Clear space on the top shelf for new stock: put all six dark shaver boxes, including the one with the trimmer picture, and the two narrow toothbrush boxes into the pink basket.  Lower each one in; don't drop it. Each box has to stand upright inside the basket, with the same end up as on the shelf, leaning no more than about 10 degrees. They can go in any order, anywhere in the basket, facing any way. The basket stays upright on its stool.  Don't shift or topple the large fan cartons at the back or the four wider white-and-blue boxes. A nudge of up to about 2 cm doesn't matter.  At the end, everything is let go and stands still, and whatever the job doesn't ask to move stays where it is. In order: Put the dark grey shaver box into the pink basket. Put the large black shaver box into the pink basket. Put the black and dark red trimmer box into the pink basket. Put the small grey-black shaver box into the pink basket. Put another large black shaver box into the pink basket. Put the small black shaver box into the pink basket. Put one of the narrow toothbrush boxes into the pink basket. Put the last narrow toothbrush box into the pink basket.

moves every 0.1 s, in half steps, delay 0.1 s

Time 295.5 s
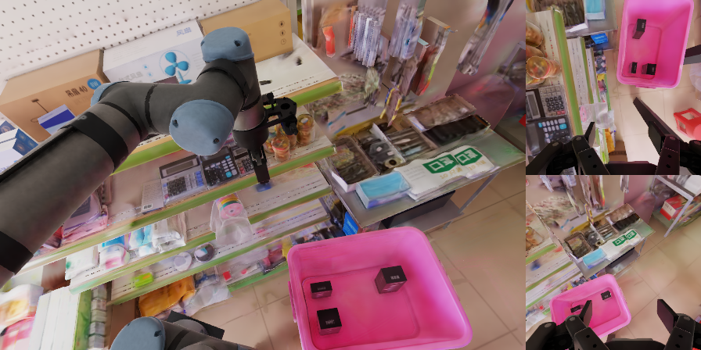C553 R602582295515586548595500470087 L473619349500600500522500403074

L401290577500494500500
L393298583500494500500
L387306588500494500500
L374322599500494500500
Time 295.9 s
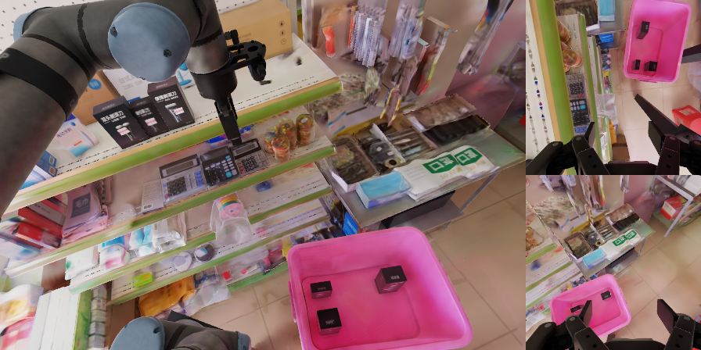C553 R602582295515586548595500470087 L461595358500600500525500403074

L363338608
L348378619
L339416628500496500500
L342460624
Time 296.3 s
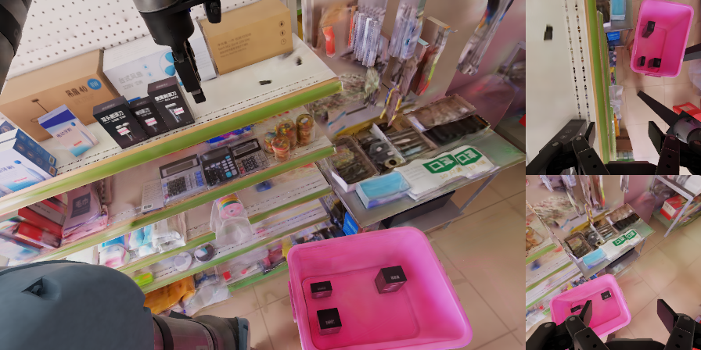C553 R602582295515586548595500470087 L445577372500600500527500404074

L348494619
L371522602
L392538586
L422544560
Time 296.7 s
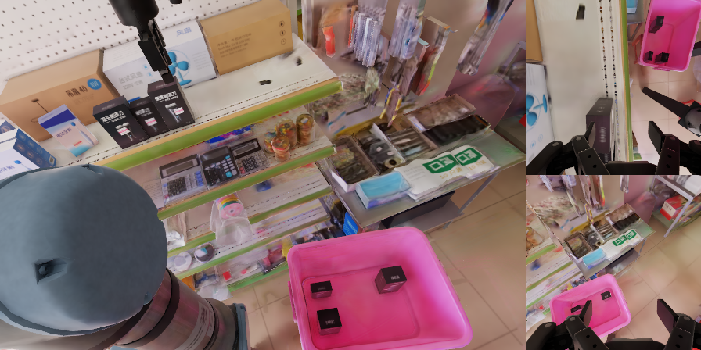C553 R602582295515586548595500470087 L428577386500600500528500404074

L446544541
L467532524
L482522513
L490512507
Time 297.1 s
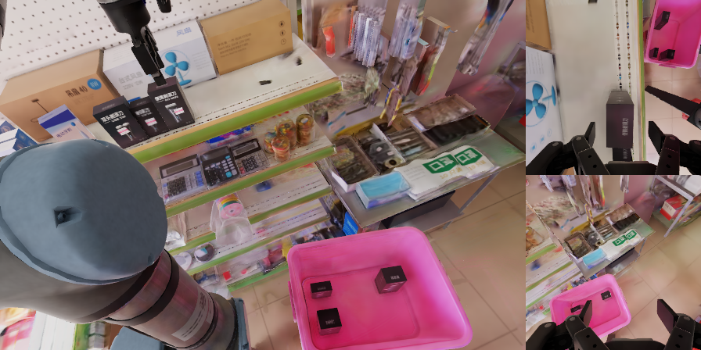C553 R602582295515586548595500470087 L422581391500600500528500404074

L495506503
L498502501
L497500499
hold
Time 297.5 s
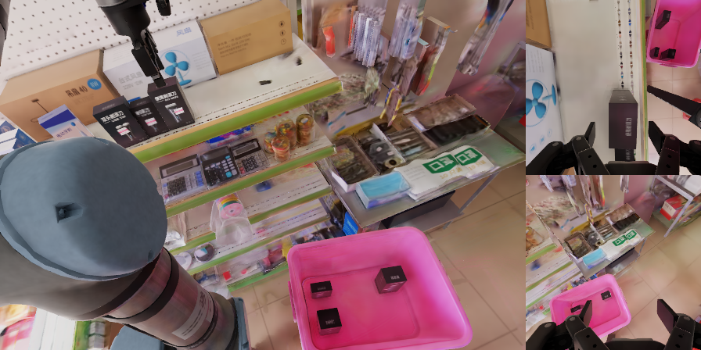C553 R602582295515586548595500470087 L421582391500600500528500404074

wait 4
L500506496
L497514493
L496530491500502500500
L495546494500504500500
L496554495
L498556496
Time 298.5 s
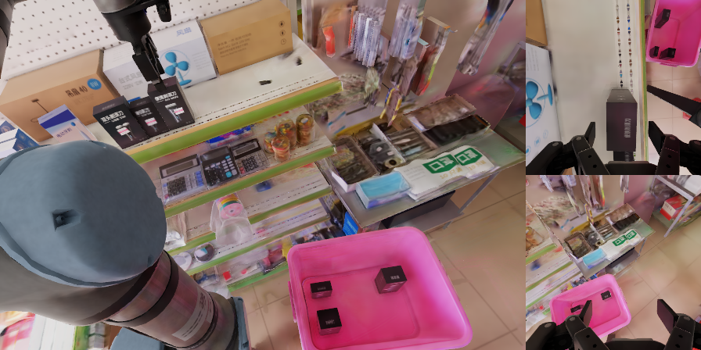C553 R602582295515586548595500470087 L421586390500600499527499404074

L499548498
L500540500
L500528500500500500460
L500518500500500500460
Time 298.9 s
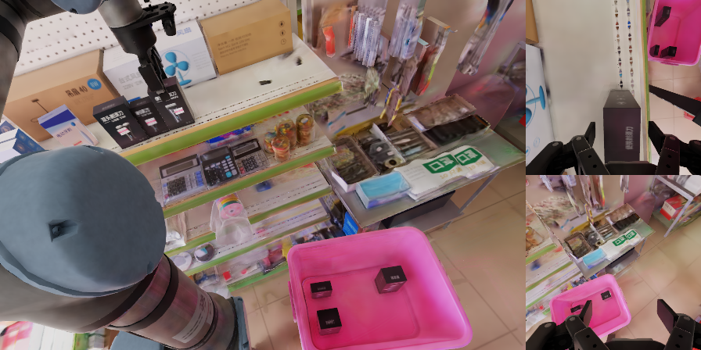C553 R602582295515586548595500470087 L421592390500600499526499403074

L500510500500500500460
L500504500
L501502502501500502460
L499500503503500501460
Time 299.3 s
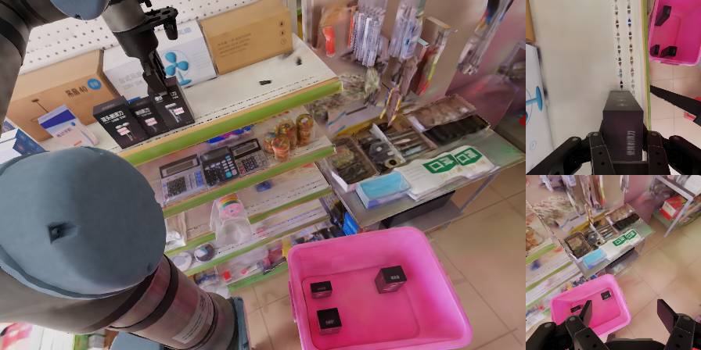C553 R602582295515586548595500470087 L421593390500600499526499403043

L501500502500500500460
L501500502500500500460
L500500500500500500460
hold
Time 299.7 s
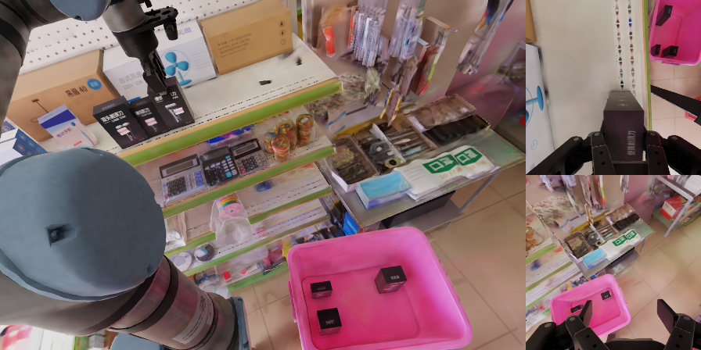C553 R602582295515586548595500470087 L421593390500600500526500403043

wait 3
L500490500
L500482500
L500462500
L500444500
L500440500
L500442500
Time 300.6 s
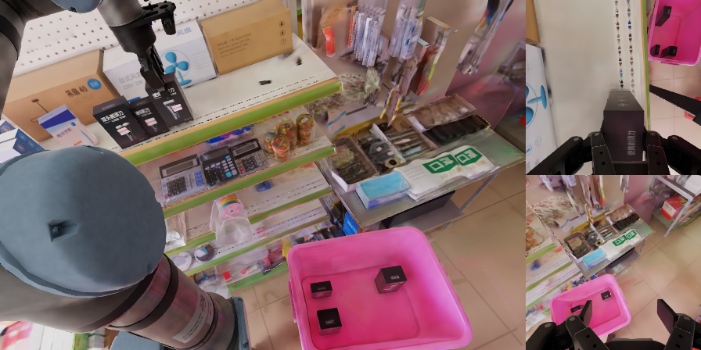C553 R602582295515586548595500470087 L421588390500600500526500403043

L500458500
L500472500
L500484500
L499492498
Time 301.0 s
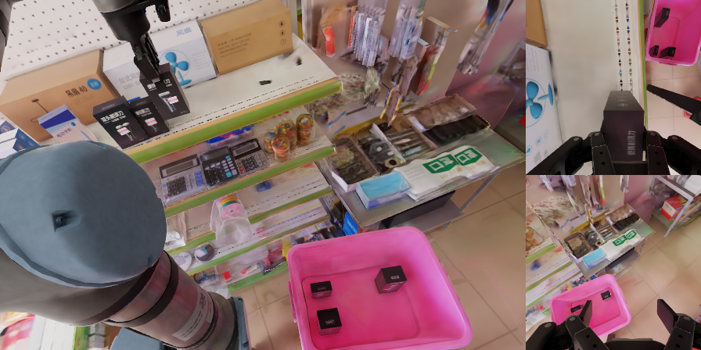C553 R602582295515586548595500470087 L421583390500600500526500403043

L499494498
L499496498
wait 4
L508500489
L519498478
L539498451
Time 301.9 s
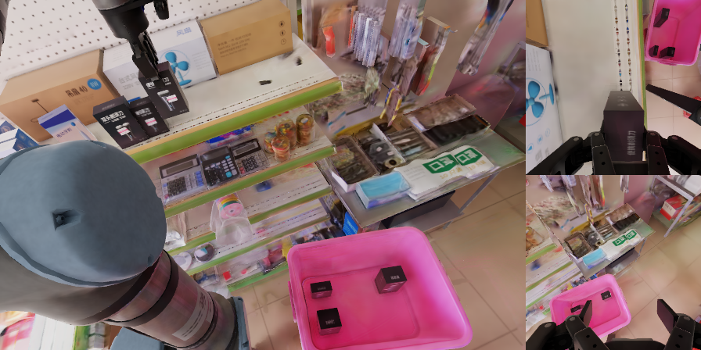C553 R602582295515586548595500470087 L421583389500600500526500403043

L557498429
L584500397
L606504371
L627526357
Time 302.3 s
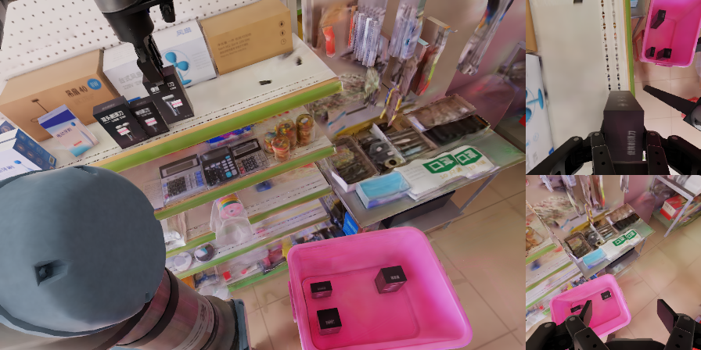C553 R602582295515586548595500470087 L428582380500600500526500403043

L643546347
L650578353500502500490
L653604360
L651630374500504500490
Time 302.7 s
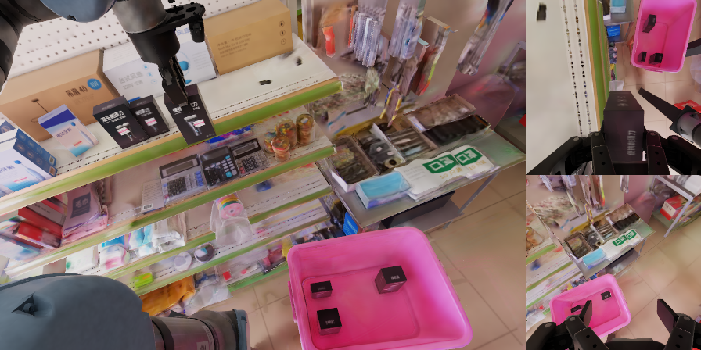C553 R602582295515586548595500470087 L446588362500600500526500403043

L648648387
L643666400500506500490
L639676411500506500490
L634686422500508500490
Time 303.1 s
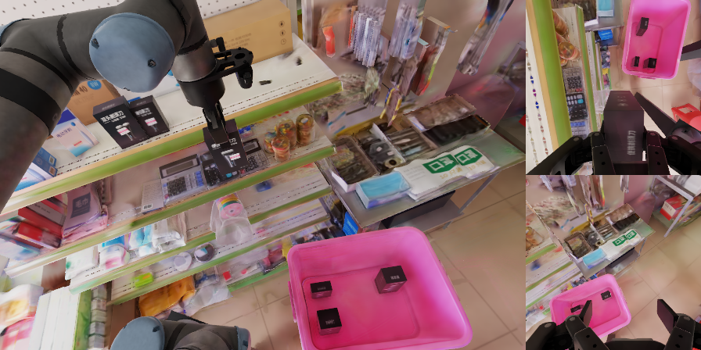C553 R602582295515586548595500470087 L463606349500600500524500403043

L630692428500508500490
L628696434500508500490
L627698436500508500490
L627700436500508500490
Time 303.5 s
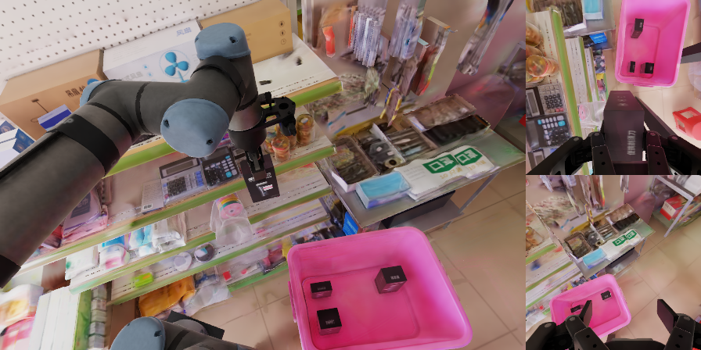C553 R602582295515586548595500470087 L479629342500600500520500402043

L627700436500508500490
L627700436500508500490
L625700437500508500490
L625702437500506500490
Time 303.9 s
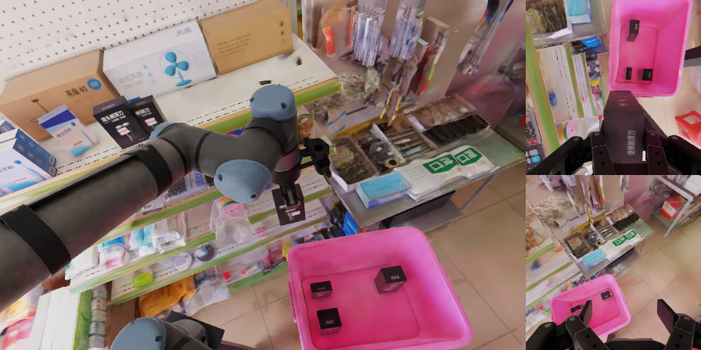C553 R602582295515586548595500470087 L494652335500600500517500401043

L623702438500506500490
L619704438500506500490
L615708440500506500490
L610712442500506500490
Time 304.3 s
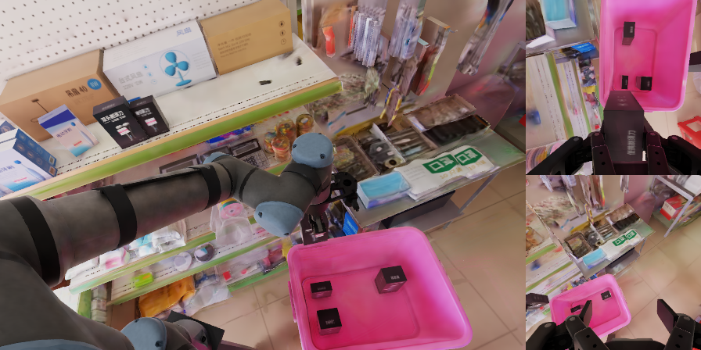C553 R602582295515586548595500470087 L509676328500600500515500401043

L604714445500506500490
L595720449
L590722451498506501490
L582726458
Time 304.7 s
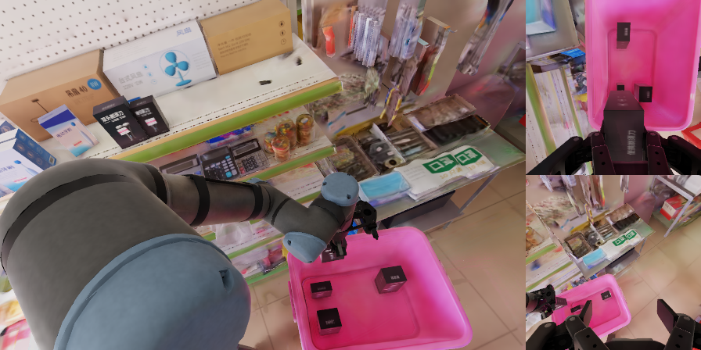C553 R602582295515586548595500470087 L521702322500600500512500401043

L576728460
L567732464
L557736467
L548738471
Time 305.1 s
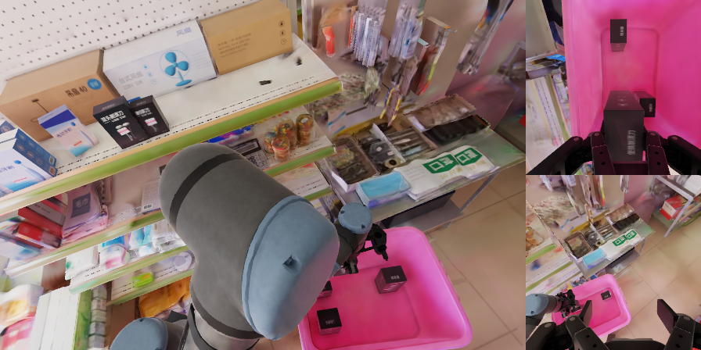C553 R602582295515586548595500470087 L531729318500600500511500401043

L539740475
L528742480
L521744484
L512738488
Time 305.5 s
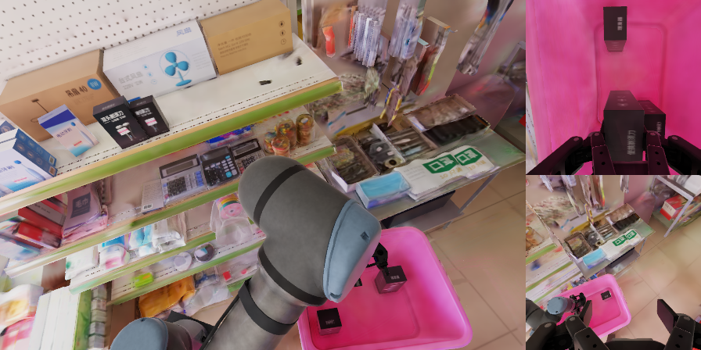C553 R602582295515586548595500470087 L535757316500600500511500401043

L507732490
L500714491
L498700492
L497676493
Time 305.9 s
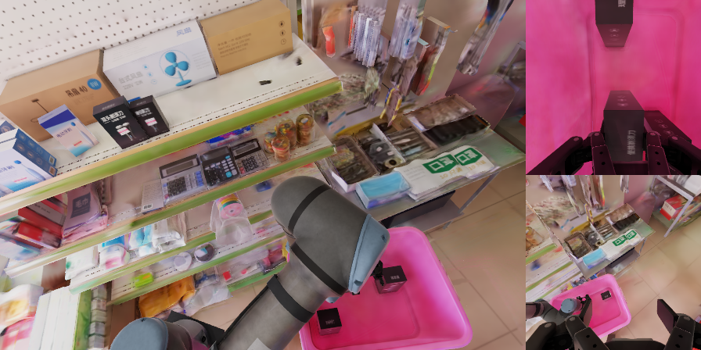C553 R602582295515586548595500470087 L537784315500600500511500401043

L497656495
L497632495
L497612495
L497586495
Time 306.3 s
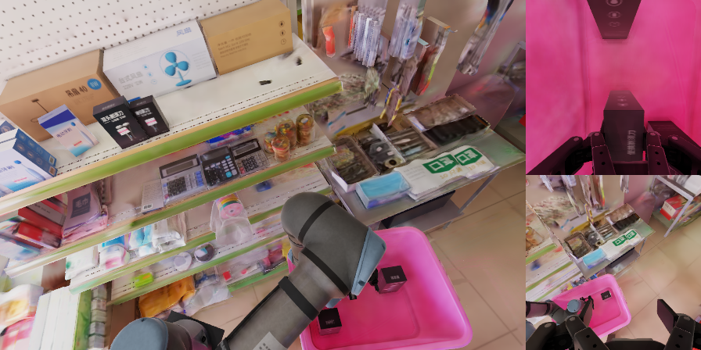C553 R602582295515586548595500470087 L536802315500600500511500401043

L497566495
L498546496
L498532496
L498522496
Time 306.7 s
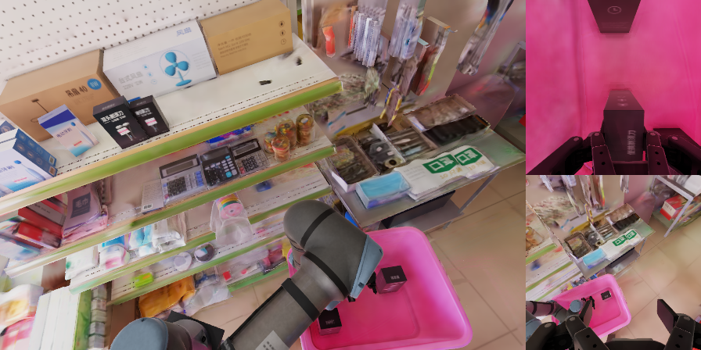C553 R602582295515586548595500470087 L536809315500600500511500401043

L498516496
L498512496500500500521
L498508496500500500521
L498506496500500500521
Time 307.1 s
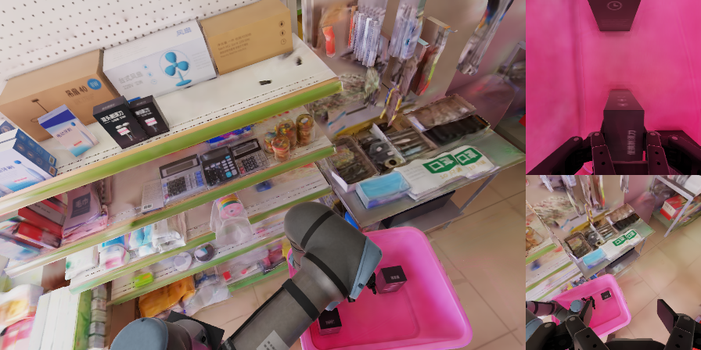C553 R602582295515586548595500470087 L536811315500600500511500401043

L498504496500500500521
L498504496500500500515
L498502496
L498502496
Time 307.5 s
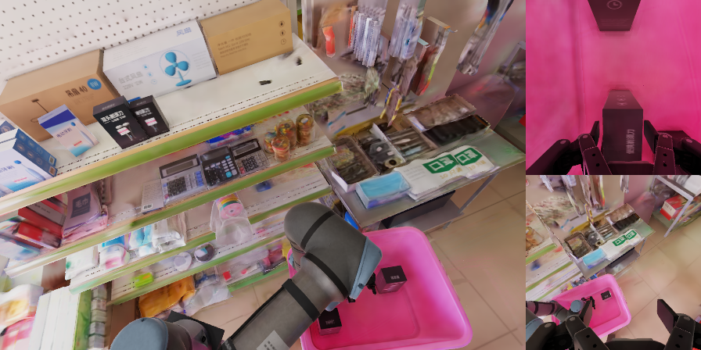C553 R602582295515586548595500470087 L536811315500600500511500401064

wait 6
L501486502
L501472502
L501440502
L502412504
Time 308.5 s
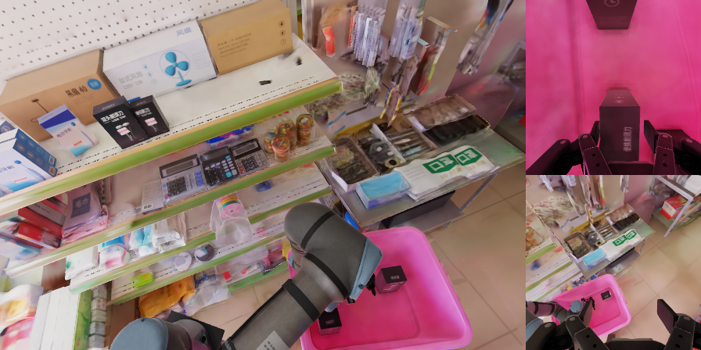C553 R602582295515586548595500470087 L536809314500600499511499401064

L502370504
L501338502
L497308504
L495288503
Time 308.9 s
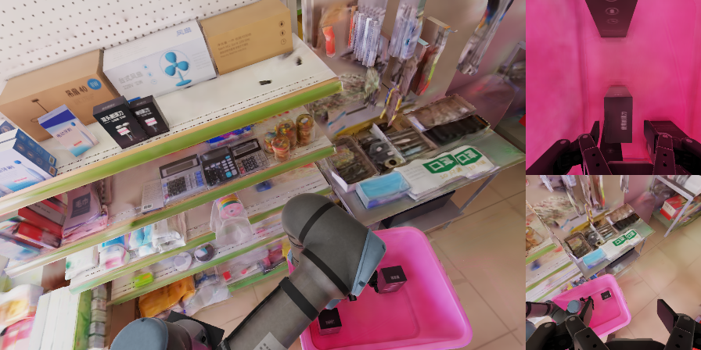C553 R602582295515586548595500470087 L536794314500600499511500401064

L485276505
L477272507
L463270511
L453270513
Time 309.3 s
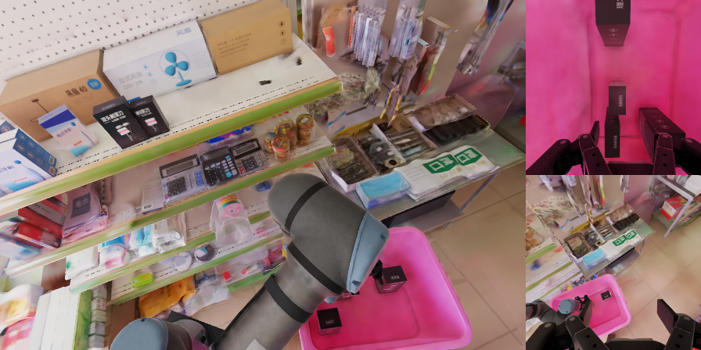C553 R602582295515586548595500470087 L534767315500600499511500401064

L441272516
L433274518
L422278521500498500500
L413282523500496500500
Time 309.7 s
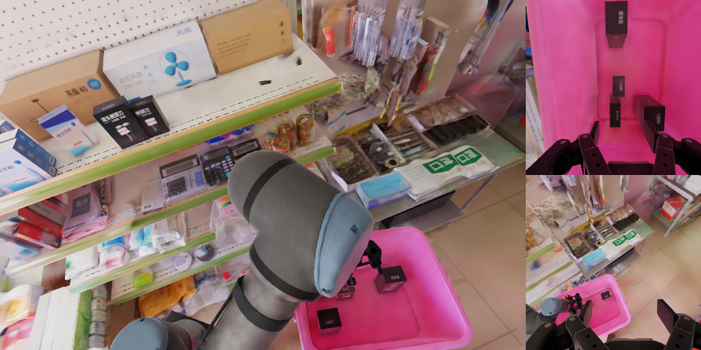C553 R602582295515586548595500470087 L528740317500600499511500401064

L404286525500494500500
L395290527500494500500
L387296528500492500508
L381300529502492499508
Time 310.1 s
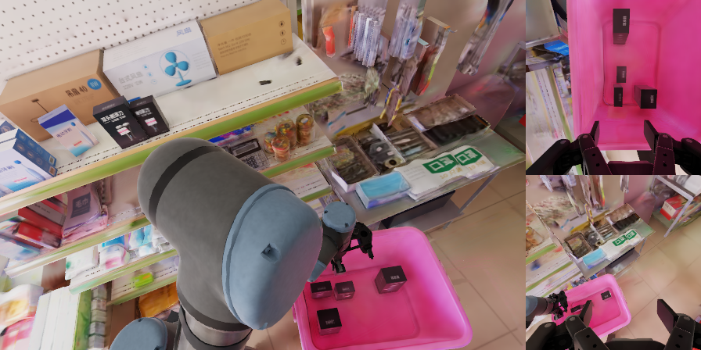C553 R602582295515586548595500470087 L516714320500600499513499401064

L375304530502492499508
L369306532500492500507
L366310534500492500500
L363312533500492500500
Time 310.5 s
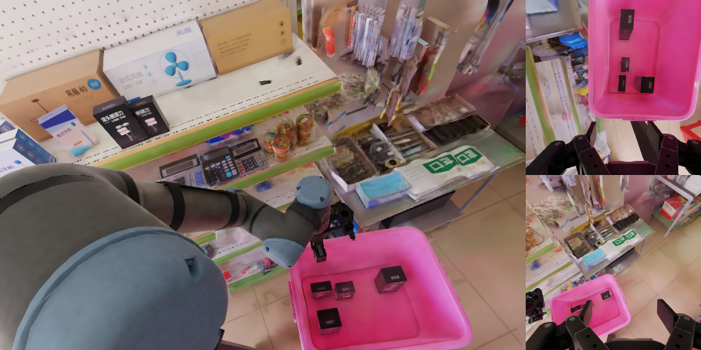C553 R602582295515586548595500470087 L501691325500600500517500401072

L361312534500490500500
L361312534500490500500
L361312534500490500500
L362312536500490500500
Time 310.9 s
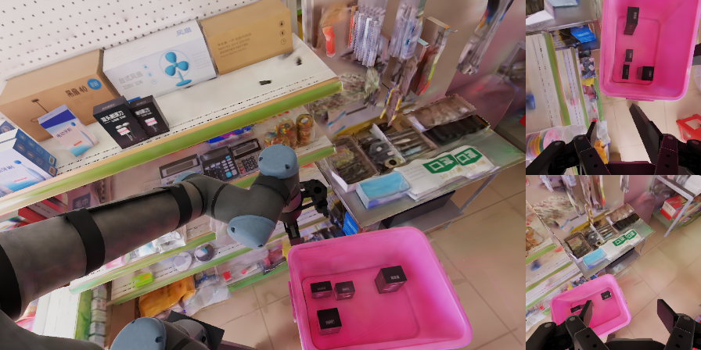C553 R602582295515586548595500470087 L485668329500600499520499402071

L361312534500490500500
L361312534500490500500
L361310534500490500500
L361310534500490500500
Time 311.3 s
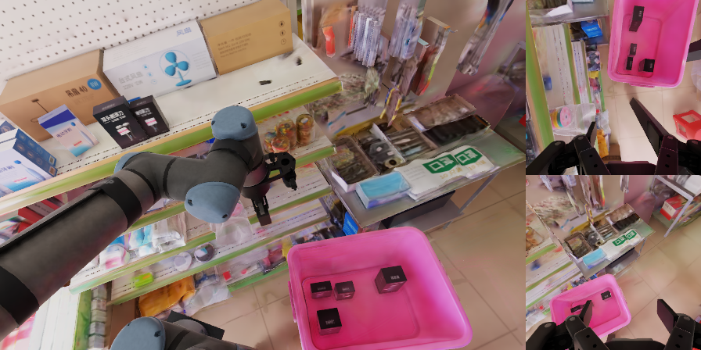C553 R602582295515586548595500470087 L469646334500600499525499403071

L361310534502490499500
L359310535502490499500
L358312535502490499500
L357314538500490500500
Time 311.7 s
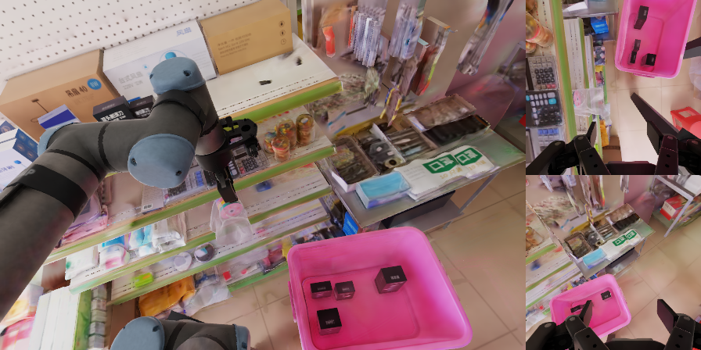C553 R602582295515586548595500470087 L452624338500600500529500404071

L355318543500490500500
L353322549500492500500
L350328557501492502500
L346334563501492502500
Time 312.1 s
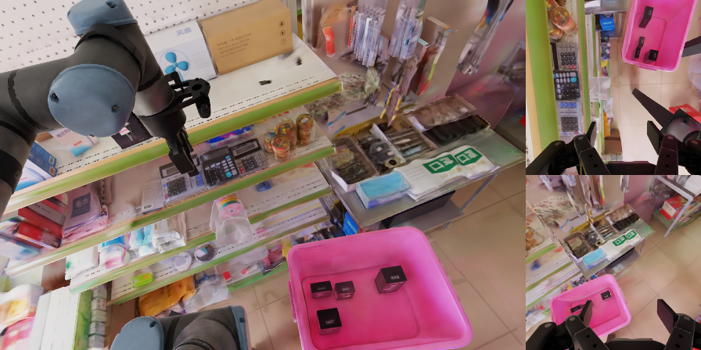C553 R602582295515586548595500470087 L435602344501600500532500405071

L339348575500492500500
L335358586500494500500
L332388605
L335416619500496500500
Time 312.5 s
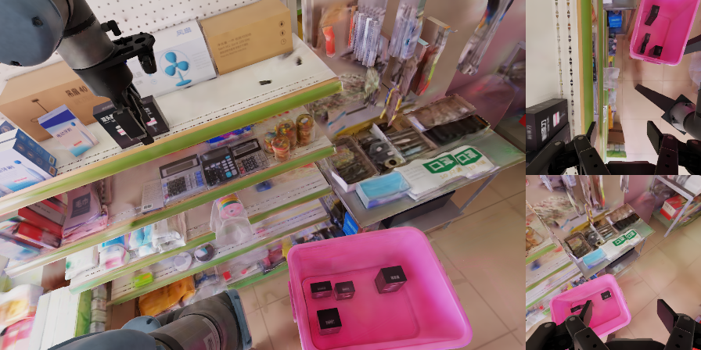C553 R602582295515586548595500470087 L416584354500600500535500406071

L347450626
L360478627
L382502612
L402518597
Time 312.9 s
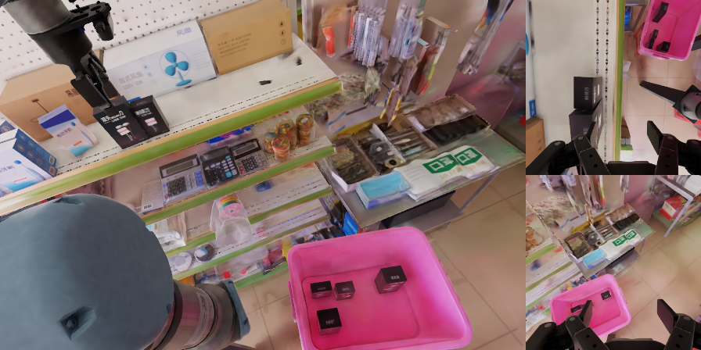C553 R602582295515586548595500470087 L398579369500600500536500407071

L427526571
L450530550
L470524530
L482516517
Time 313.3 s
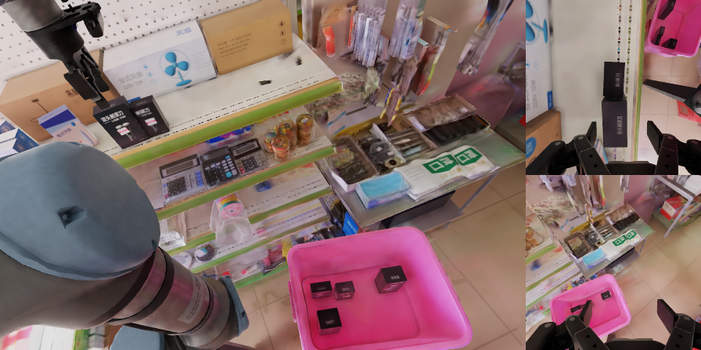C553 R602582295515586548595500470087 L390582377500600500536500407071

L490510507
L495506503
L496502502
hold
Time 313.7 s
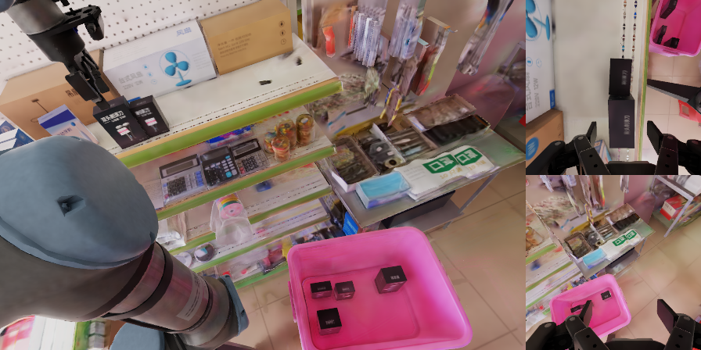C553 R602582295515586548595500470087 L389583378500600500536500407071

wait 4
L499506498
L497516495
L497532495500498500500
L499548494
L500554496
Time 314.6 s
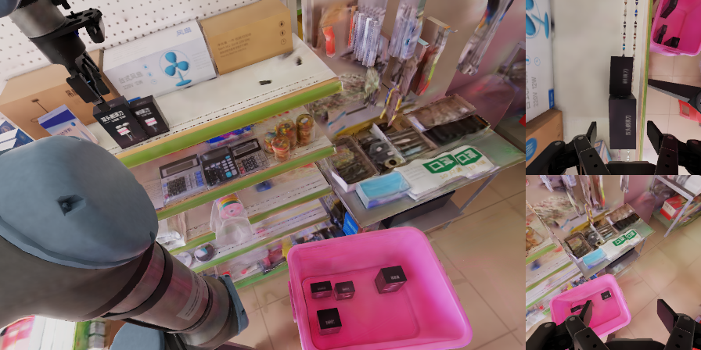C553 R602582295515586548595500470087 L388585378500600500536500407071

L501556497
L501548497
L501538497
L501526497500498500460
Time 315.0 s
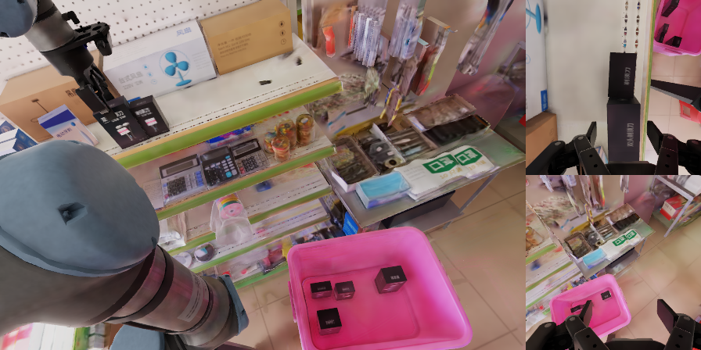C553 R602582295515586548595500470087 L388592378500600500537500407071

L501516497500498500460
L502508499500498500460
L502504499
L502502499500500500460
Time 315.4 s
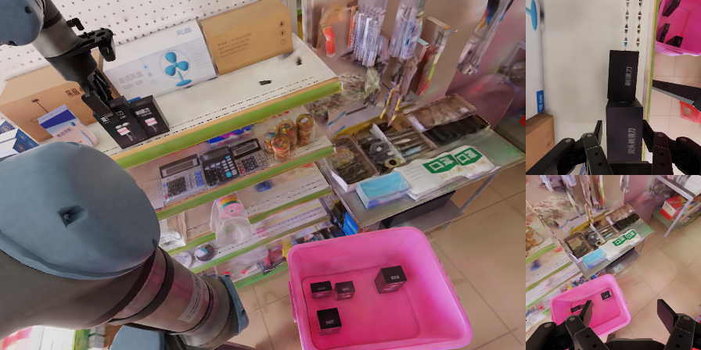C553 R602582295515586548595500470087 L388594378500600500537500407042

L502502499500500500460
L502502499500500500460
L502502499500500500460
L502500499500500500460
